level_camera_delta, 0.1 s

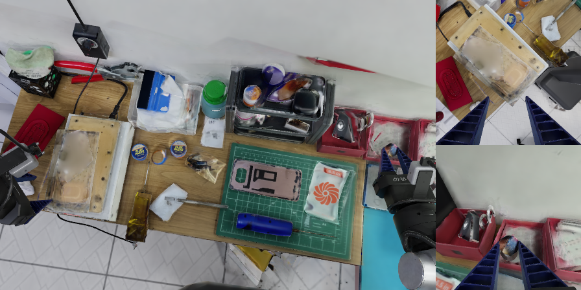R 390 887 236, -5 34 94, 100 0 5, 29. L -347 788 133, 34 91 25, 61 0 -79, 57. Camera 961, 0 96 27, 100 0 0

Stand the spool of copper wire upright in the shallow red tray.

R500504512500500500493 L500500500500500500501
